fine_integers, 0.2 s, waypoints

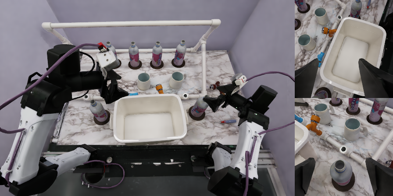R 256 -289 244, 77 61 -20, 62 -79 -1, 92. L 200 108 404, 37 -85 -38, -92 -40 0, 74. Camera -112 25 855, 49 -1 -87, -2 -100 0
25576,-28886,24440,-20336,-6932,-16605,9173,20040,10793,40416,18387,-12013,12366,7400

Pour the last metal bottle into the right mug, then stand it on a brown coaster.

25161,-28895,26007,-20224,-6971,-16670,9218,20027,10778,40425,18380,-12021,12366,7355
